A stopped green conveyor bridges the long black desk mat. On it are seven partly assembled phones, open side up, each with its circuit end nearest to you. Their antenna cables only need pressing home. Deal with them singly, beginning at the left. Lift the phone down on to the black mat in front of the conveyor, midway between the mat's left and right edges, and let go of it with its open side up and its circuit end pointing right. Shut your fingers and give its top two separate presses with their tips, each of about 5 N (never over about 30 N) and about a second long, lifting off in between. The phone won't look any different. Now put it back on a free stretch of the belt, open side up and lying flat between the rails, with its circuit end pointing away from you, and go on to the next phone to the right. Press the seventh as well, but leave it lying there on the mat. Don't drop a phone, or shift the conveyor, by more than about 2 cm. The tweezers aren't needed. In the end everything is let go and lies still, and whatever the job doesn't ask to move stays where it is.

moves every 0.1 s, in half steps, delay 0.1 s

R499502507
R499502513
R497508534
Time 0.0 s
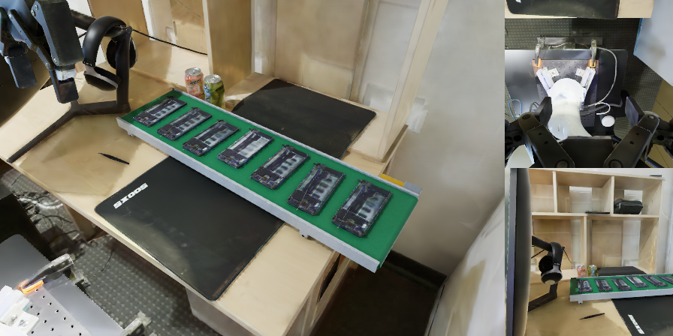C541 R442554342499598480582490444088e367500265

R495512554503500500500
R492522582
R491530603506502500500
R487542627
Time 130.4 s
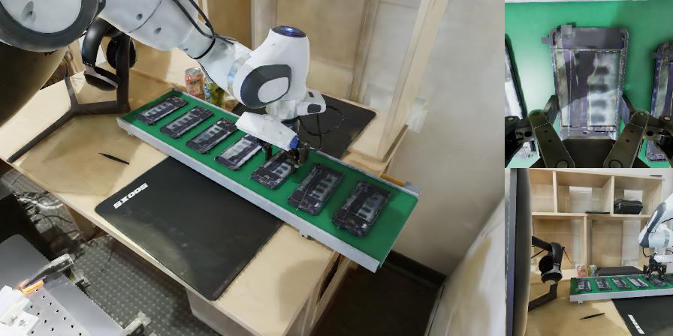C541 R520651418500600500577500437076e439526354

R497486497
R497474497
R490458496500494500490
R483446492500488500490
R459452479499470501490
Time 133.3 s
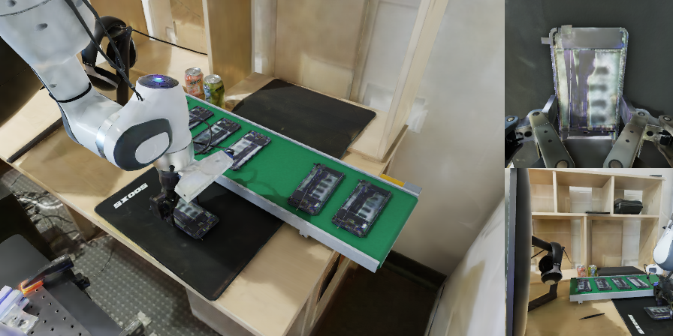C541 R461660387499600499561501579076e423501336

R519508521
R519506521
R520504522
R520504522
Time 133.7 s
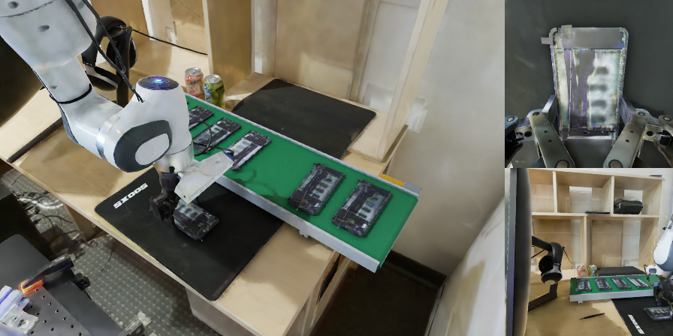C541 R461661387499600499561501579076e424502337

R517504520
R509504514
R503504508
R497502506
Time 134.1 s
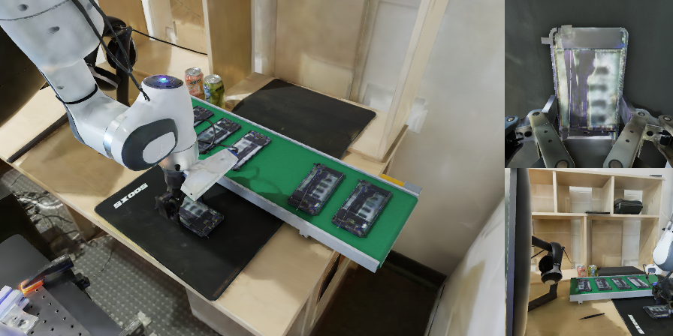C541 R463661389500600500560500580076e425503337

R496500501
R496498499
R497498497
R497498497
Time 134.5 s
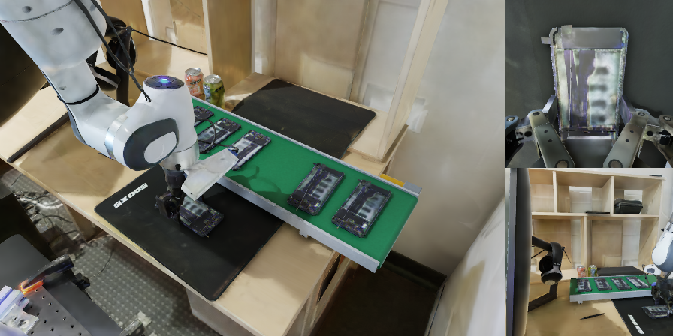C541 R463662390500600500560500580076e426503337

R499498496
R499498496
R499498496
R499498496
R499498496
R499498499500500500514
R497498500500500500512
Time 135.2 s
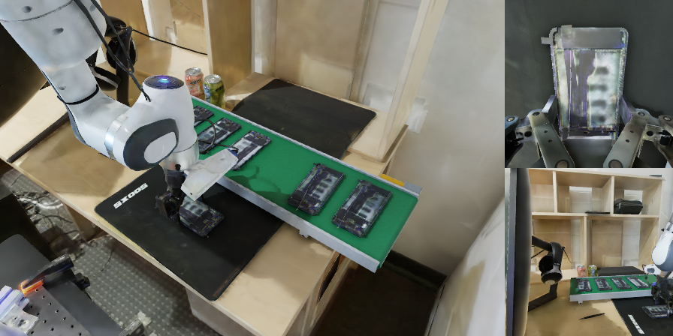C541 R463662390500600500561500580076e426503337

R497482500500500500512
R497466500500500500507
R497464500500518500500
R497466497499536501500
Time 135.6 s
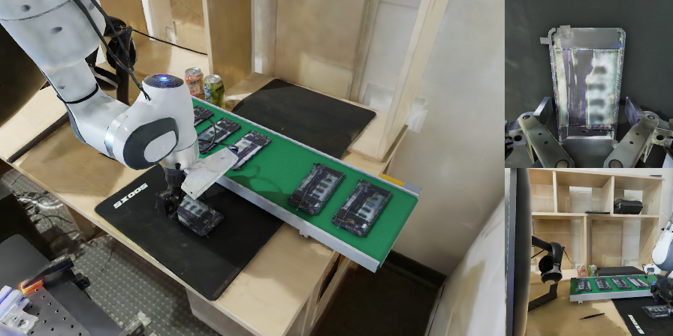C541 R464661391501600501561499579088e425503337

R493476493497574503500
R493486493499606504500
R491490494499632504500
R489492497497644503500
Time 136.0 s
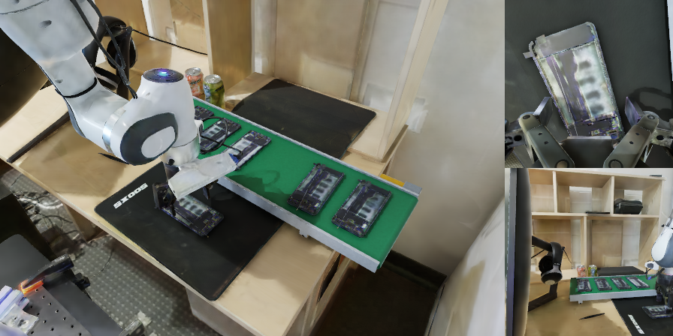C541 R465658391501600501587499550088e423501336

R489492500497652503500
R490492501497654503500
R492492500499634504500
R492494500499612504500
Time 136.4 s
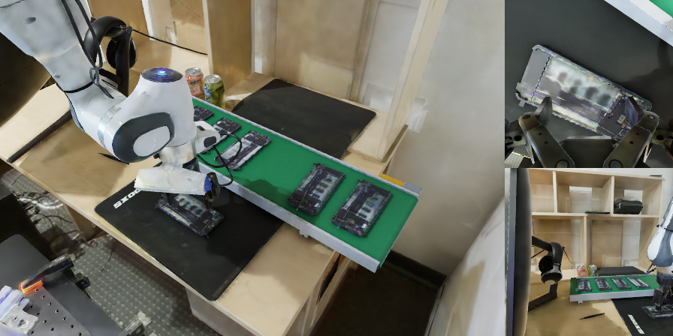C541 R465658391501600501597499476088e419501339

R493496499499572504500
R493496499497540503500
R491498497497520503500
R491498497497510503500
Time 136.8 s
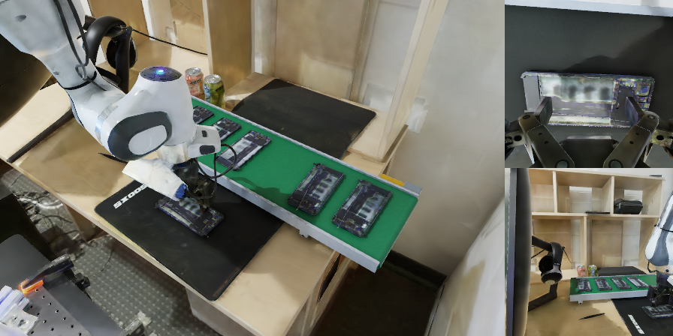C541 R465657391502600501582499442088e417501340

R491498497499506504500
R491500497499504504500
R491498497
R494498500
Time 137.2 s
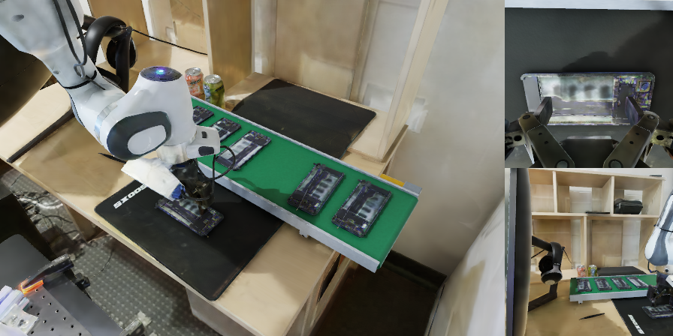C541 R464658391501600501579500439088e416501341

hold
hold
hold
R503496500
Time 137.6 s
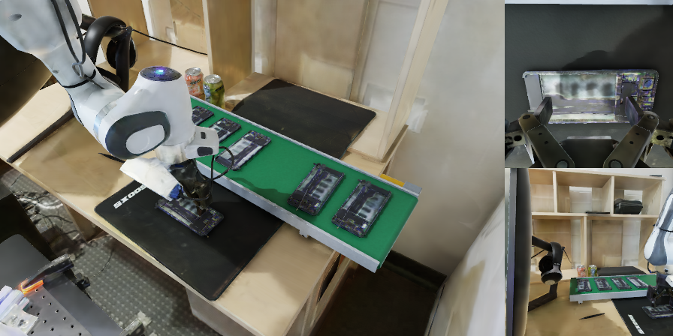C541 R463658391500600500579500439088e416501341

R503496503
R501498501
hold
hold
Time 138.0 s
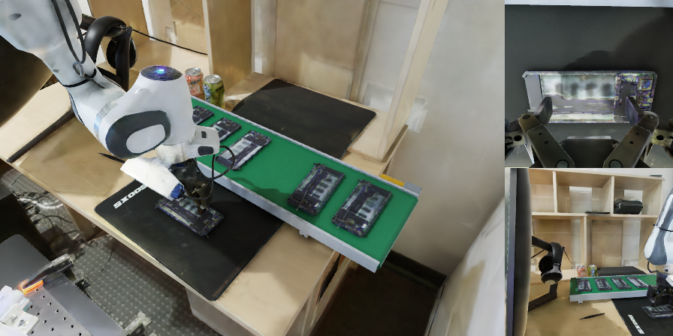C541 R464657391500600500580500439088e416501341

hold
hold
R500500500499500501460
R500500500499500501460
R501500501500500500460
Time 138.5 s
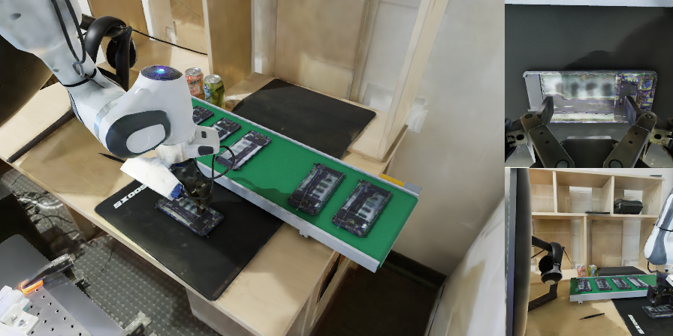C541 R463657391500600500580500439081e416501341

R503502500500500500460
R501504499500500500460
R501504499500500500460
R501506499500500500460
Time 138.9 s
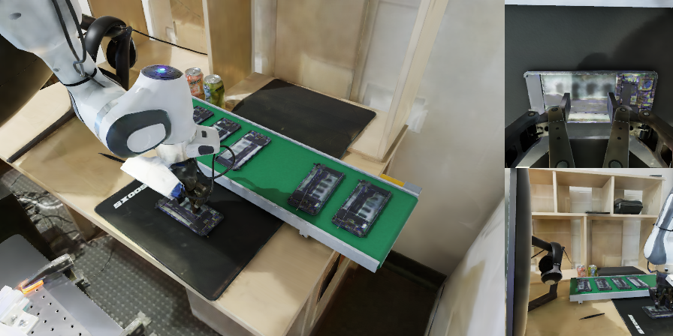C541 R464657391500600500580500439044e416501341

R501508499500500500461
R501510499500500500470
R501512499500500500479
R500512500500500500489
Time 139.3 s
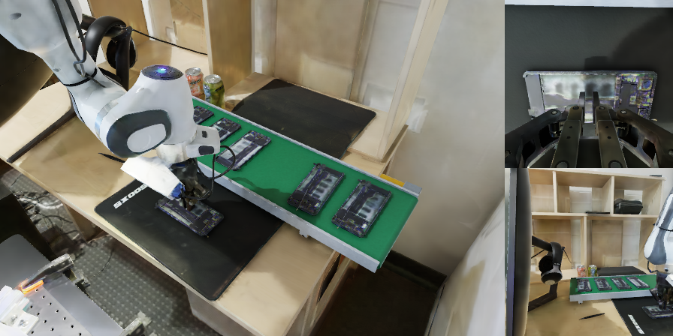C541 R464657391500600500580500439007e416501341

R499514499
R497514497
R496516496
R494516494
R494518494
R494516494
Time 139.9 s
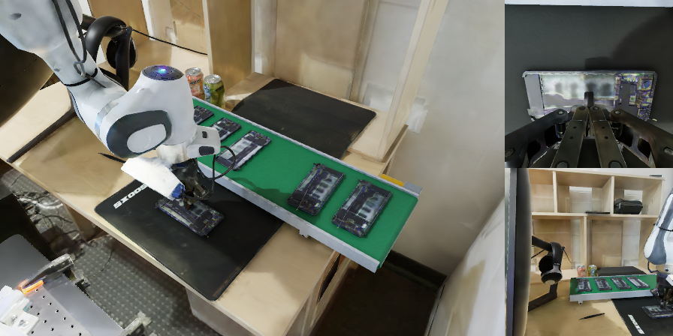C541 R464657391499600500580500439000e416501341

R496516496
R496516496
R497514497
R500514497
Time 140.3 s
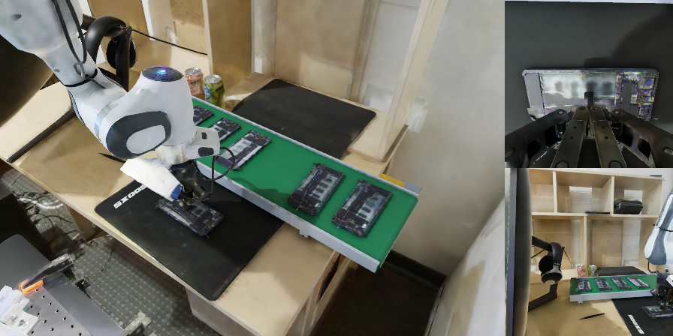C541 R463658390499600500580501439000e416501341

R501510499
R503506500
R503506500
R503506500
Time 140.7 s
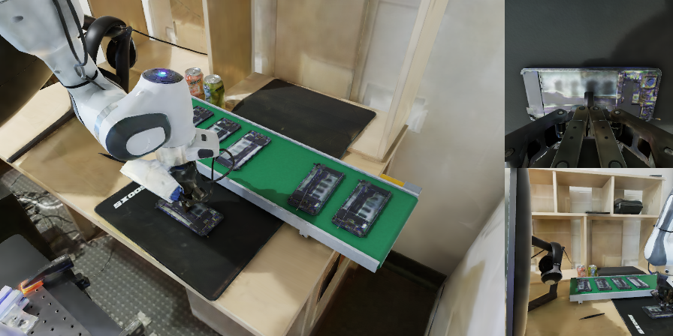C541 R463658390499600500580501439000e416501341

R503506500
R503506500
R503506500
R503506500
R503506500
R503506500
R503506500
R507484504
R509464508
R509470508
R507478507
R506490503
R503500500
hold
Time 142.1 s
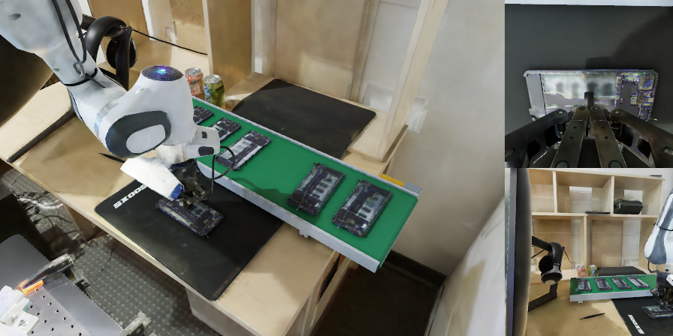C541 R463657391499600501580501439000e416501340

hold
hold
R504498501
R503498503
R503498503
R503498503
R504498501
R503498503
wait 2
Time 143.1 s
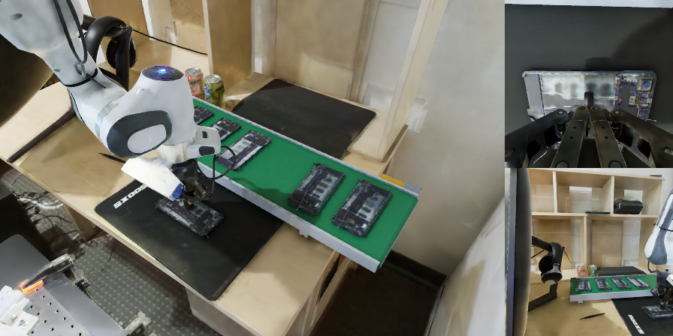C541 R464657391500600500580500440000e416501340

hold
hold
hold
hold
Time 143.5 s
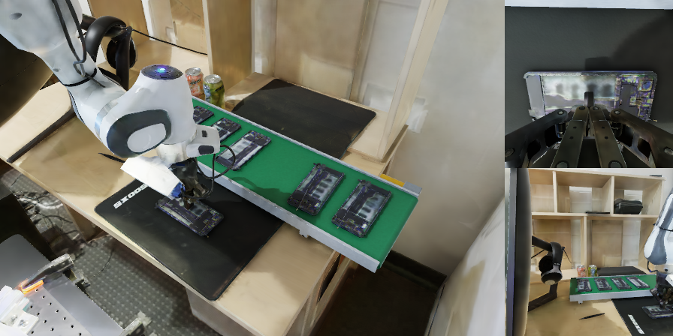C541 R464657391500600500580500439000e416501341

hold
R500506497
R499510499
R499512499
R500512500
R499508501
R499506501
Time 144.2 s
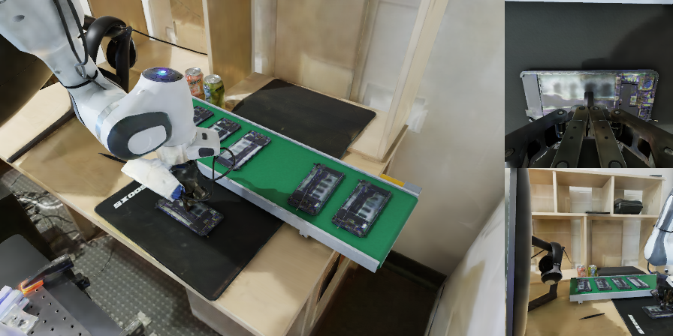C541 R464658391500600499580500439000e416502341

R499506501
R497506500
R497508500
R496508499
R496508499
R496508499
R496508499
R496508499
R496508499
R496508499
R496508499
R496508499
R496508499
R496508499
R496508499
R496508499
R496508499
R499486501
R501464504
R501470504
R501478504
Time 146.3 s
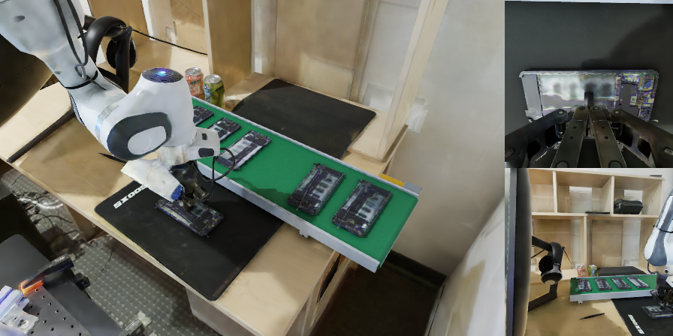C541 R464658391500600500580500439000e416502341

R500488503
R499496501
R499496501
R499496501
R500494503
R501492504
